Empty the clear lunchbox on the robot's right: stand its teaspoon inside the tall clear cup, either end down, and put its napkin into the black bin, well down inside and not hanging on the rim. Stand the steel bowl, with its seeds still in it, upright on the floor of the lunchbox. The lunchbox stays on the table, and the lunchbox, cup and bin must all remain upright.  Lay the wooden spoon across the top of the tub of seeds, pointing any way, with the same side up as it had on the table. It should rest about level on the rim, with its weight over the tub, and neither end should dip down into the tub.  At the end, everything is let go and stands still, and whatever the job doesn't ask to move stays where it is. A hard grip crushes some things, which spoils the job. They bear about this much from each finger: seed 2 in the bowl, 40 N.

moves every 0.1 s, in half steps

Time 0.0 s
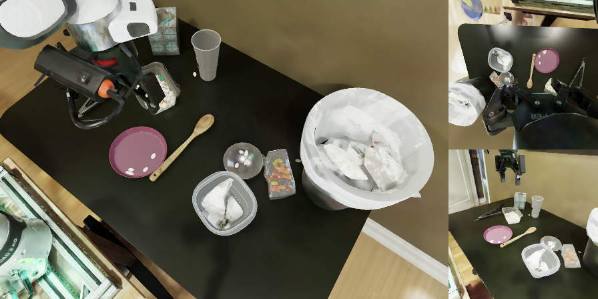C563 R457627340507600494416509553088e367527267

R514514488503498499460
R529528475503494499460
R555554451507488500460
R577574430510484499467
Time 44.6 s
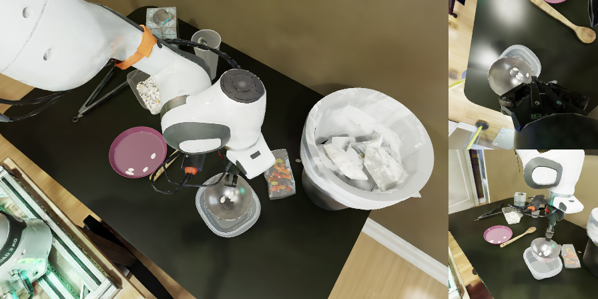C563 R506678321499600498518502598004e415541304

R493484500
R493488500
R495492501
hold
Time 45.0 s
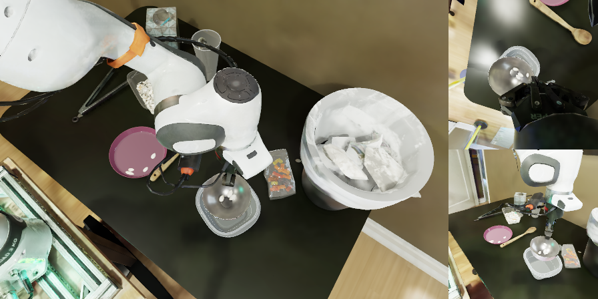C563 R505675321500600500517500598004e413539302

hold
R502504501
R504506500
R505504499
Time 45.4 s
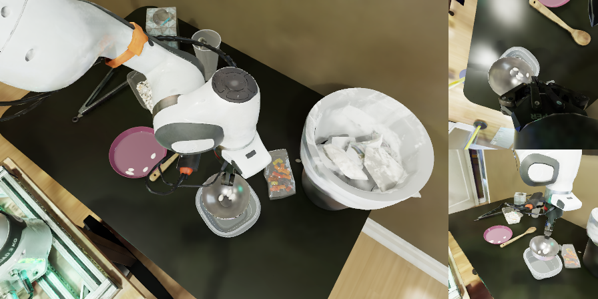C563 R505675321500600500517500599004e413539302

R505504499
R505504499
R504504500
R504504500
R504504500
R504504500
R504502500
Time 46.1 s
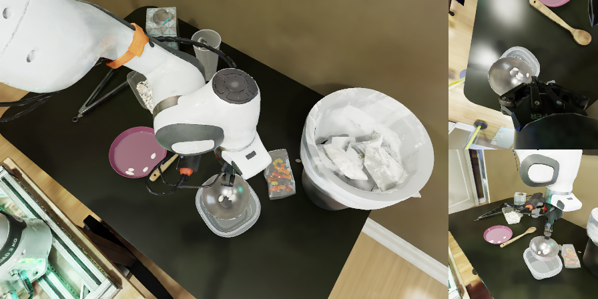C563 R505676321500600500517500598004e413539302

R504502500
R503500502
hold
hold
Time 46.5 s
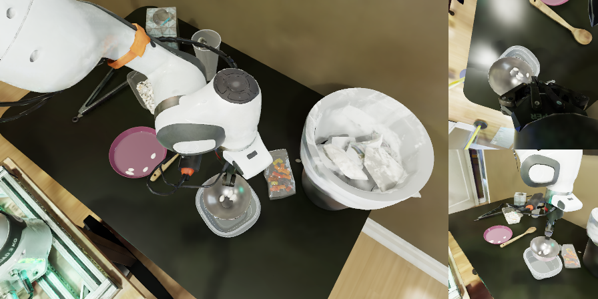C563 R506676321500600500517500599004e413539302

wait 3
R497520501
R497540501
R499560502
R499572502
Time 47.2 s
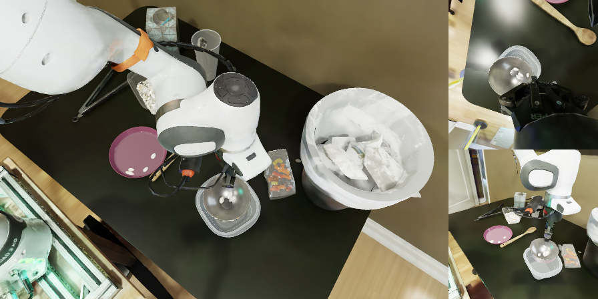C563 R505680321500600499517501599004e415541304

R501574503
R502570504
R505564503
R507560504
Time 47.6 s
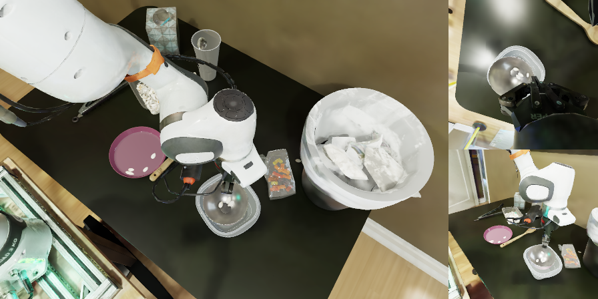C563 R505691321500600498516502599004e420546307

R507554504
R505548503
R505540503
R505534503
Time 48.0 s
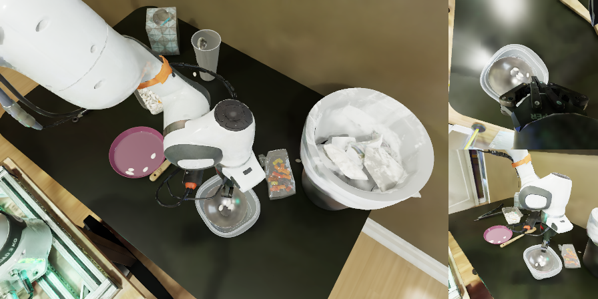C563 R505698321500600498516502599004e424550309

R505530503
R505530503
R505520503
R505512503
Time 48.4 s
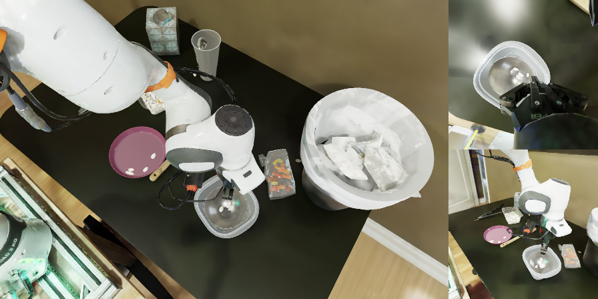C563 R505702321500600498516502599004e426552310

R503506502
R503502502
hold
hold
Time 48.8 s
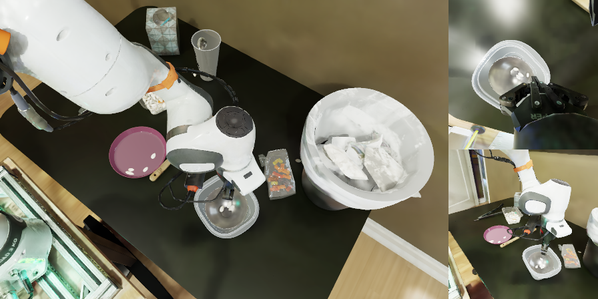C563 R505702321500600499517501599004e427552310

hold
hold
hold
hold
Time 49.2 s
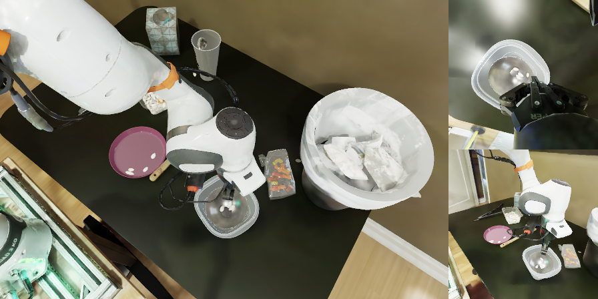C563 R506702321500600500517500598004e427552310

R497502501500498500514
R497502501500498500510
R497502501500500500509
hold
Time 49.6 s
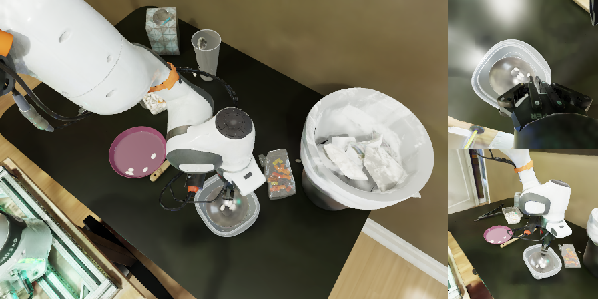C563 R506703322500600500517500599013e427553310

R497498498
R499496497
R499496497
R499496497
R499496497
R498496499
R498480499
R498464499
R498440499
R494420499
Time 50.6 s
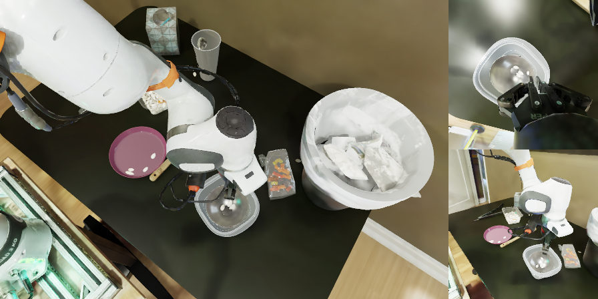C563 R507699322501600501517499599013e426551309

R481404505498484503529
R470394512496470502529
R437414544495450504526
R409440571495436504517
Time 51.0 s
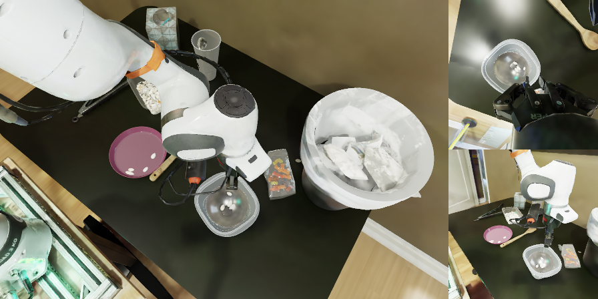C563 R505687326502600501502499600037e419544306

R386472593496426502509
R377496604496420502500
R378516607497418501500
R385526604498418499500
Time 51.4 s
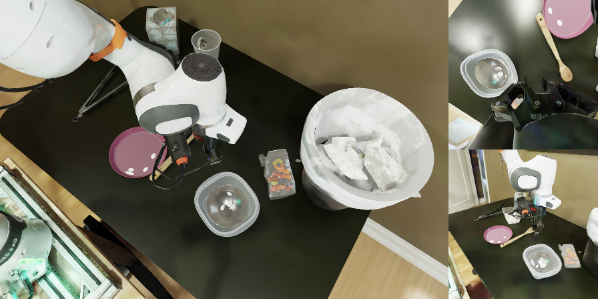C563 R491686341499600501469499595042e413541307

R391540600498418499500
R397550599497418498500
R419562582498424496500
R437576567498432496500
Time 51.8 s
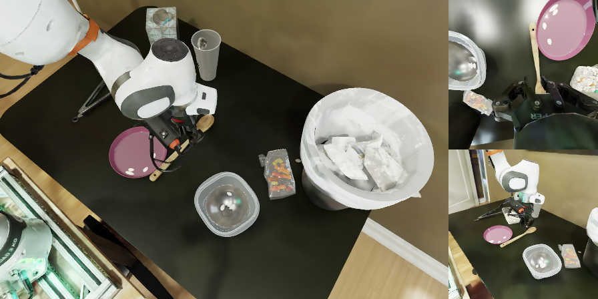C563 R474692357499600501435499576042e410541311

R461586542498454496500
R478592524497472498500
R495588513497486498500
R503580511499490497500
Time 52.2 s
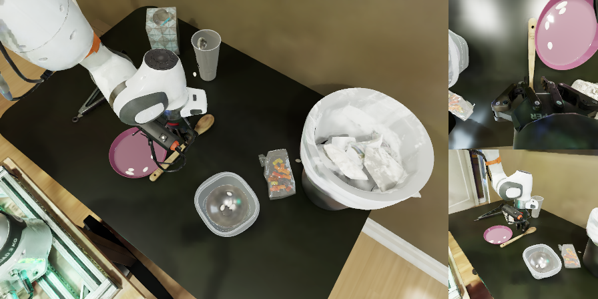C563 R467705361499600500422499563042e414548318

R509566512499494497500
R510554511
R510546511
R510540511
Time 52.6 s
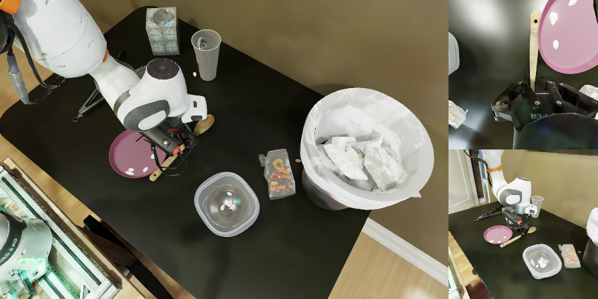C563 R467712362500600500422500562042e417553322

R510530511
R508522510
R508514510
R507510509
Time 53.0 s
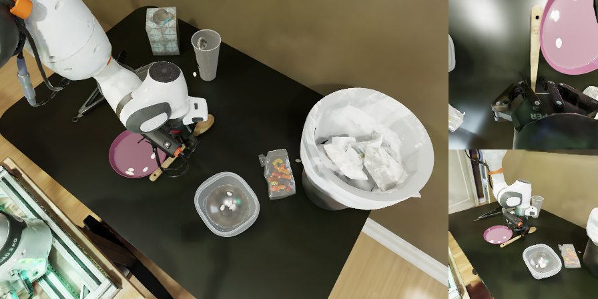C563 R468714362500600500422500562042e419555323

R507508509
R506508506
R504508505
R503506502
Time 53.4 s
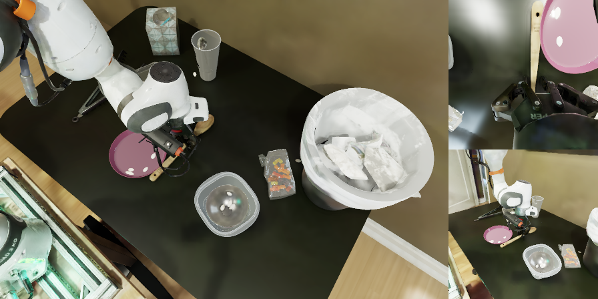C563 R468715363500600500421500562042e419555323

R502504501
hold
hold
hold
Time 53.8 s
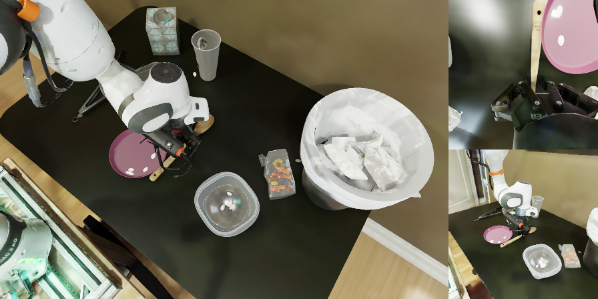C563 R468715363500600500421500561042e420556323

hold
hold
R500498500500500500460
R500498500500500500460
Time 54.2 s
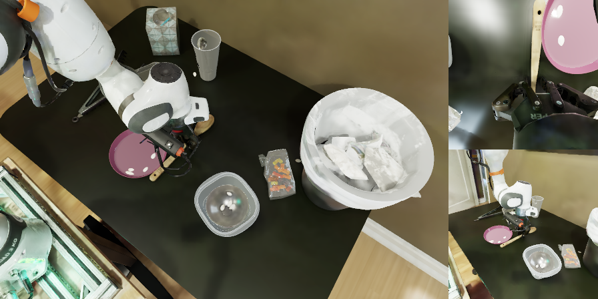C563 R468715363500600500421500561039e420556323

R500498500500500500461
R500498500500500500470
R500498500500500500479
R498498499500500500485
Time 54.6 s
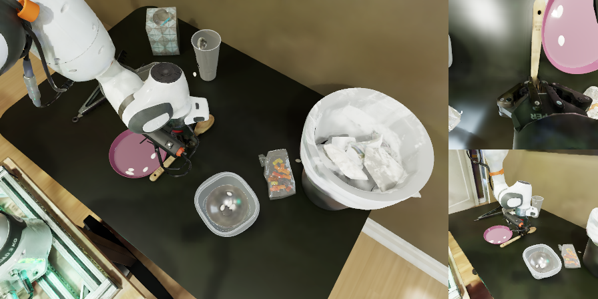C563 R468715363500600500421500561015e420556323

R498498499500500500485
R498498499500500500485
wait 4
R507494492
R514492488
R518470485
R519450483
R512412488
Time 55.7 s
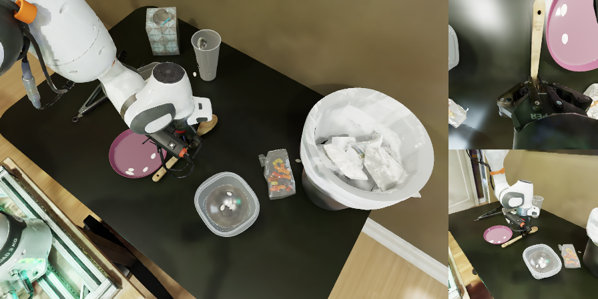C563 R472713362501600501421500562015e419554321

R501380491
R476352516498500503490
R455338541
R423370582
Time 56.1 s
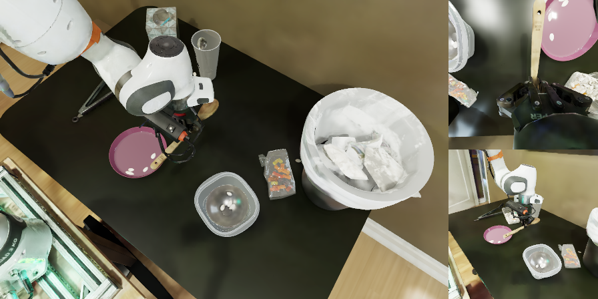C563 R472694367501600502420499561015e412545315

R400410613496504502490
R387456635495506501490
R388490645493506503490
R397506653493506503490
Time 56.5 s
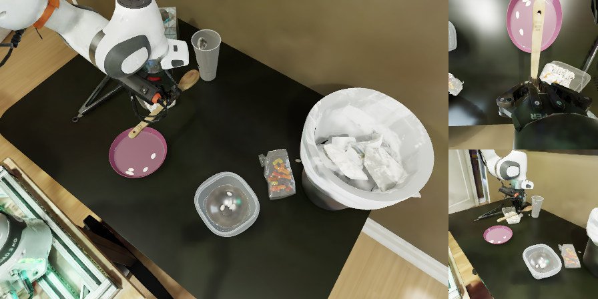C563 R457684385501600502421499561015e403540316

R406512658493506503490
R422524647495506501490
R432532634495506501490
R453554598495506501490
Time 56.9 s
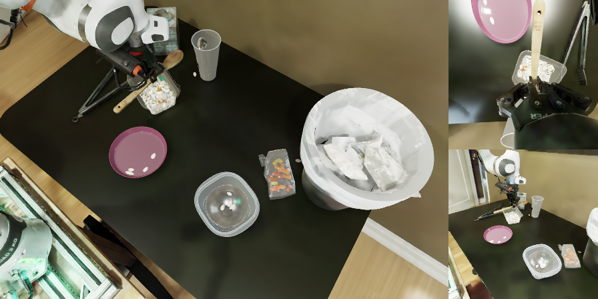C563 R442685408500600503421499561015e399545326

R472570567493504500490
R489572538493504500490
R498566522493504500490
R502554515
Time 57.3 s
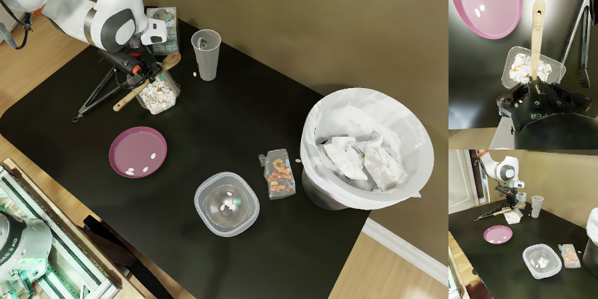C563 R439693413500600500421499562015e400552332

R502544515
R501530514
R500520512
R500514512
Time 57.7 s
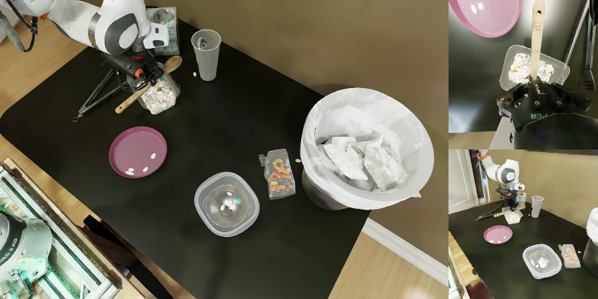C563 R439697414499600500421500562015e401554335

R498510511
R499510509
R499510509
R498510508
